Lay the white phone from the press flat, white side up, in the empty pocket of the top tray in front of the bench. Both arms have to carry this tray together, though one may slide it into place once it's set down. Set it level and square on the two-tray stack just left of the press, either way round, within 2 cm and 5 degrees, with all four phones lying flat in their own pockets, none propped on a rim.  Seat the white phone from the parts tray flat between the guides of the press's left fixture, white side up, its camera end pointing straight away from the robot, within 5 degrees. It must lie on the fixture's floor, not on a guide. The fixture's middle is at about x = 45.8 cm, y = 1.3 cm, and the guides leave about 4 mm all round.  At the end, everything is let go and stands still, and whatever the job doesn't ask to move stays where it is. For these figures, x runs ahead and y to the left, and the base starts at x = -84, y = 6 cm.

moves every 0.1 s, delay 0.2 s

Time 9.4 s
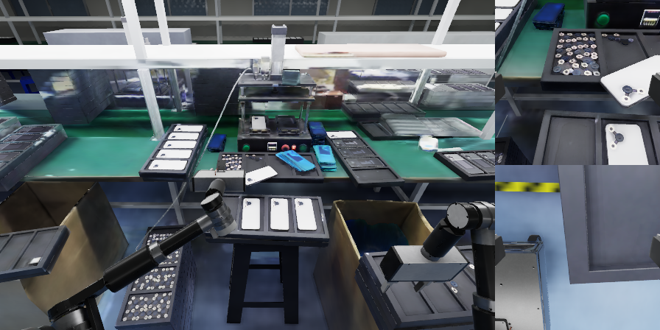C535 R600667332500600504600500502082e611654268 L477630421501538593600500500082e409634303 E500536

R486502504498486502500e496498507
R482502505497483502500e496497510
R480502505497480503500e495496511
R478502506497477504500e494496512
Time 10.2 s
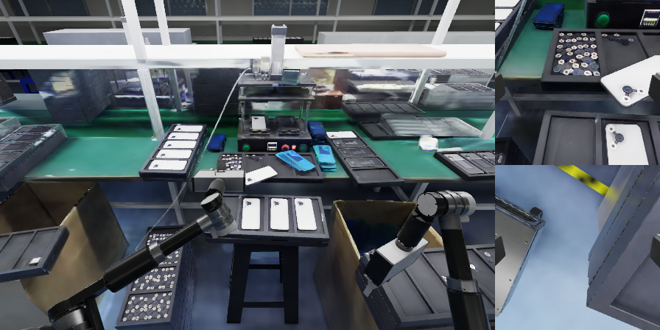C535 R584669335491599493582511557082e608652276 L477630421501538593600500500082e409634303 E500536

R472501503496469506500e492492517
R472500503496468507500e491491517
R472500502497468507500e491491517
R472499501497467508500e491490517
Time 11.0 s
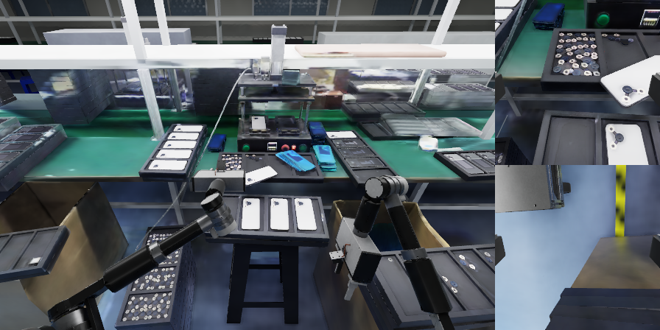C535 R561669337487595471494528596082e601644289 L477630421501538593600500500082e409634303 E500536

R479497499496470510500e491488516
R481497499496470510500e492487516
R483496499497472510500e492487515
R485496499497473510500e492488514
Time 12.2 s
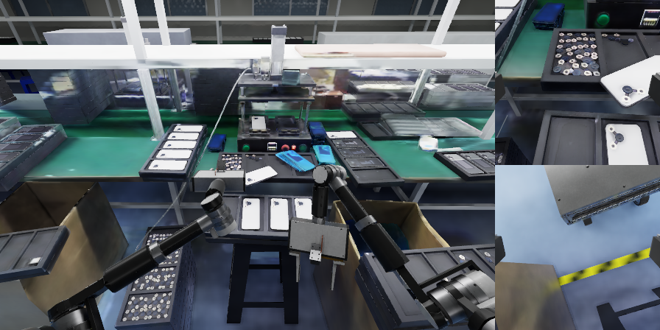C535 R543665335495583444404512526082e591630306 L477630421501538593600500500082e409634303 E500536

R496497501498490505500e496493506
R497497501499492504500e497494505
R498498500499495503500e498496503
R499499500499498502500e499498502
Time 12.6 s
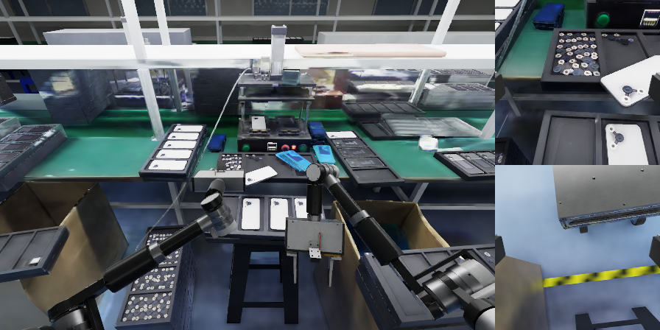C535 R541664335497581441401504511082e590627308 L477630421501538593600500500082e409634303 E500536

Re499499501
hold
hold
hold
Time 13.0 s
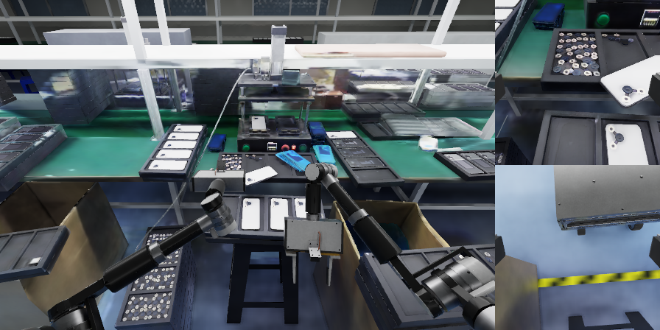C535 R541664335497580440400503509082e590627309 L477630421501538593600500500082e409634303 E500536

hold
B505498500
B509497500
B514495500
B517493500
B519493500
B519492500
B519492500
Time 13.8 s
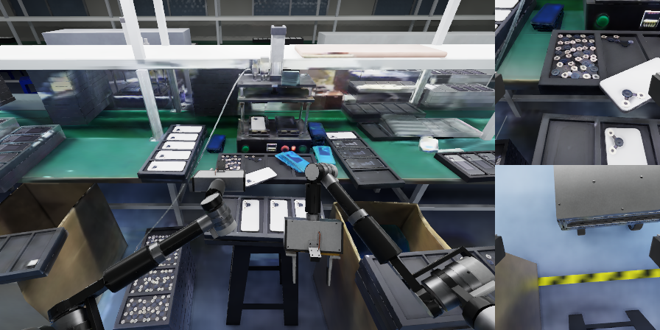C536 R544661335496580440401503510082e592623308 L480627421501538593600500499082e411631303 E500536

B519492500
B519492500
B519493500
B518493500
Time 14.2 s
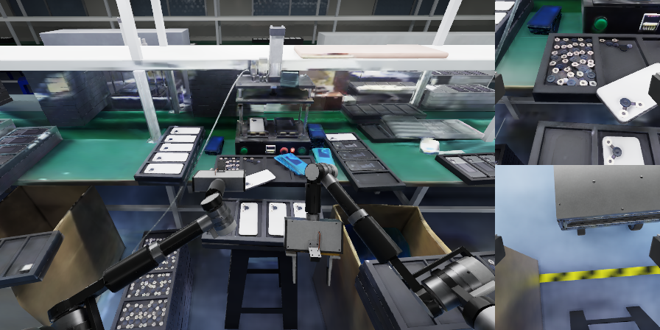C536 R544659334496580440401503511082e593622306 L482626420502538593600500498082e411629304 E500536

B518493500
B518493500
B519492500
B519492500
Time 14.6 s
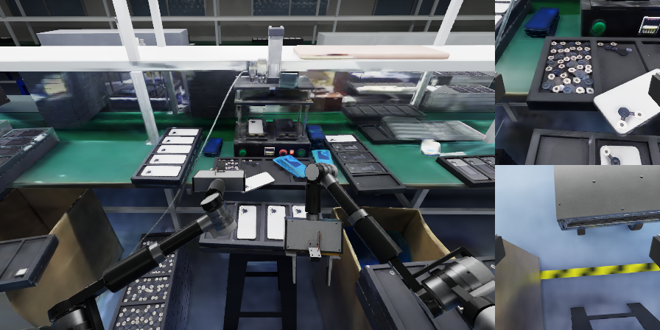C535 R544659335497580440400503509082e593622308 L480625420500538593600500500082e412629302 E500536

B519492500
B519492500
B518493500
B518493500
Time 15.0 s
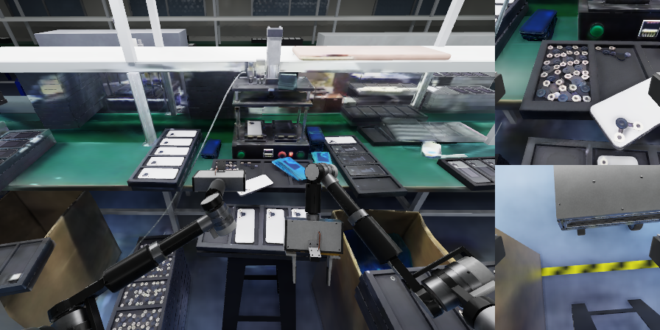C535 R541657334496580440401503510082e589620307 L478624420502538593600500498082e408627303 E500536

B518493500
B519493500
B519492500
B519492500
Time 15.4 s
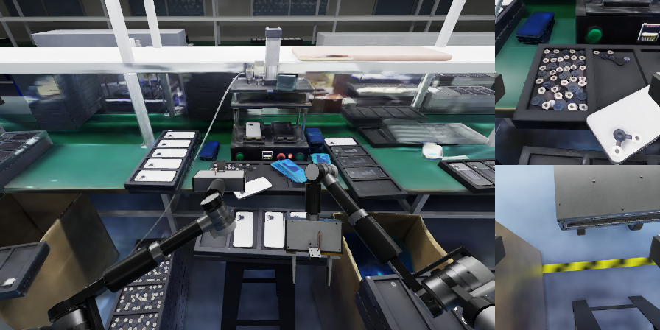C535 R541660335497580440400503509082e589622308 L477626421501538593600500499082e408630304 E500536

B519492500
B519492500
B519493500
B518493500
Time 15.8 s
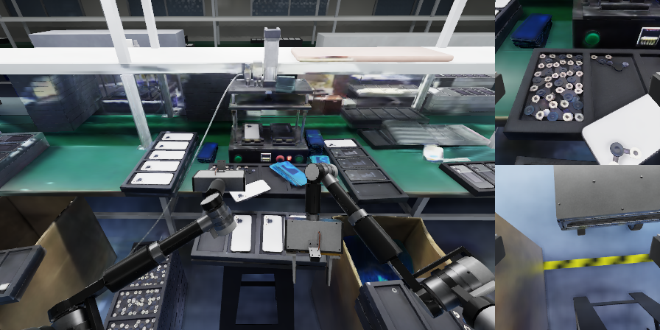C535 R544660336497580440400503508082e593623309 L480627421500538593600500500082e412630302 E500536

B518493500
B518492500
B519492500
B519492500
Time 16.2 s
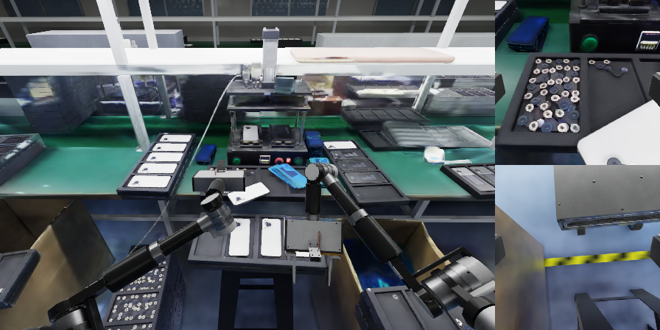C536 R543663332496580440401503511082e591626305 L481630419502538593600500498082e410633303 E500536

B519492500
B519493500
B519493500
B519493500
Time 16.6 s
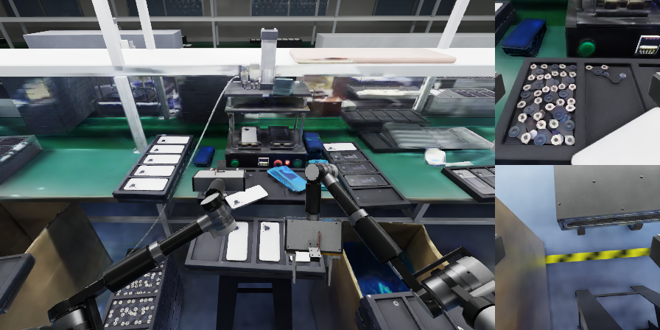C535 R545660339497580440400503509082e594623313 L481627425501538593600500500082e413630307 E500536

B518493500
B518492500
B518492500
B518492500
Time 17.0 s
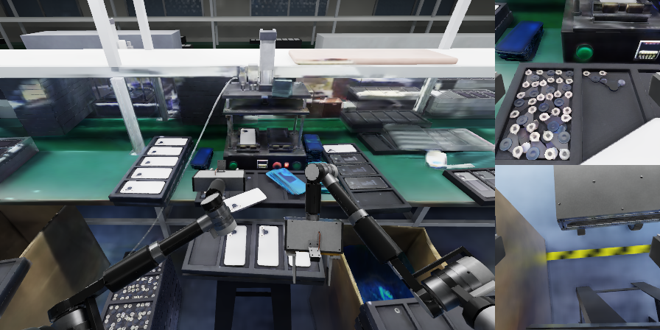C535 R544657336496580440400503509082e593620309 L481624422501538593600500499082e412627305 E500536

B519492500
B519493500
B519493500
B519493500
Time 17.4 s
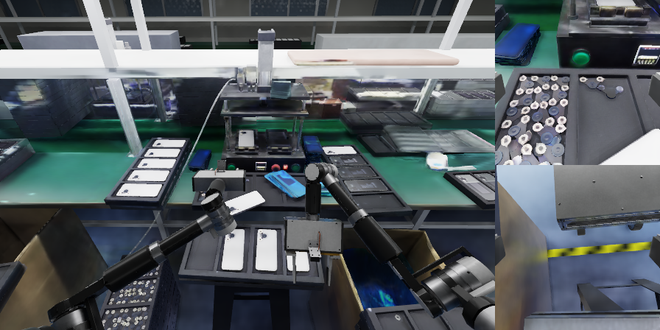C535 R543658336497580440400503509082e592621309 L480625421501538593600500499082e411628304 E500536

B519492500
B518492500
B518492500
B518492500
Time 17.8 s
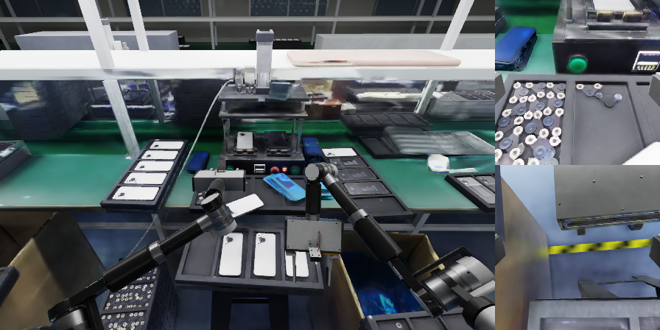C535 R541656339497580440400503509082e590619313 L477623425500538593600500500082e409626306 E500536

B519493500
B519493500
B519493500
B519493500
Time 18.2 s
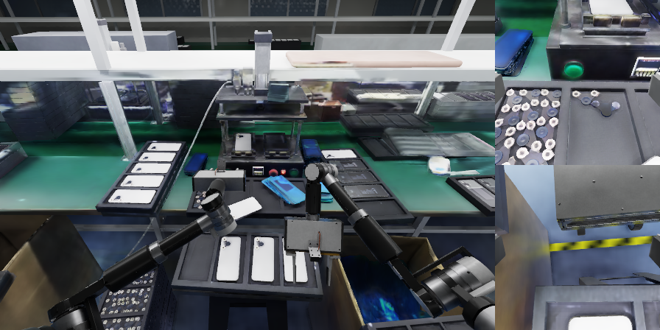C536 R541660337497580440400503509082e590623310 L478626423501538593600500499082e409630305 E500536

B519492500
B519492500
B518492500
B518492500
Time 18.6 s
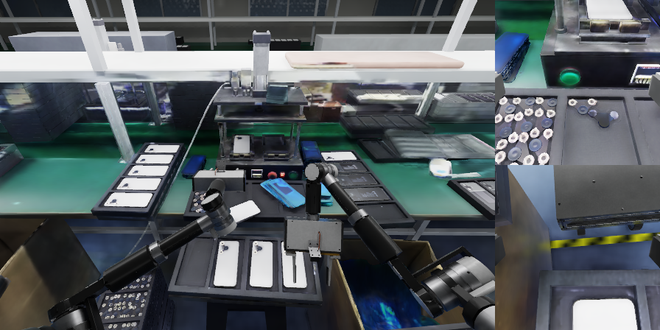C535 R543661336496580440401503510082e591623309 L480627422501538593600500499082e410631305 E500536

B518493500
B519493500
B519493500
B519492500
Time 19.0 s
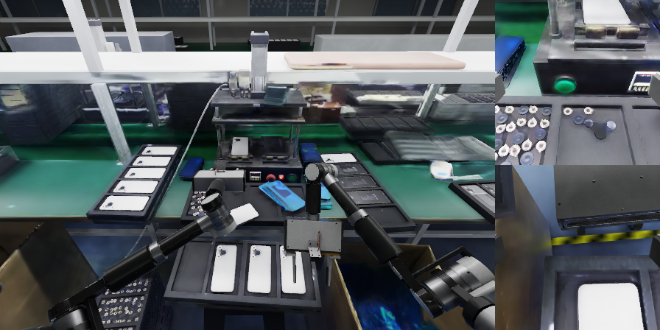C535 R542659341497580440400503508082e591621314 L478625426500538593600500500082e410629308 E500536

B519492500
B519492500
B519492500
B519493500
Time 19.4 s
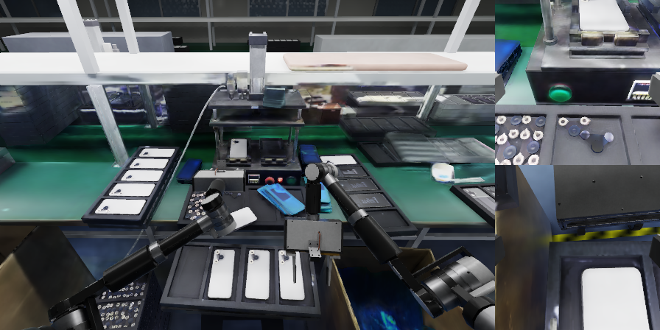C535 R544660336497580440400503509082e593623309 L480627422501538593600500499082e412630304 E500536

B518493500
B518493500
B518492500
B518492500
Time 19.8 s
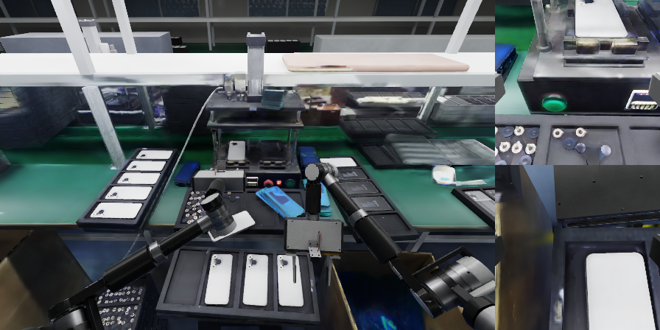C536 R543660333496580440401503510082e591623306 L480627420502538593600500498082e410630302 E500536

B519492500
B519492500
B519493500
B519493500
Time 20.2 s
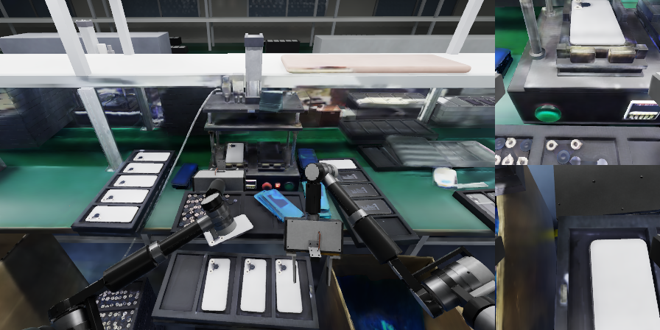C535 R541658335496580440401503510082e590621308 L478625421501538593600500499082e409628304 E500536

B519493500
B519492500
B519492500
B518492500
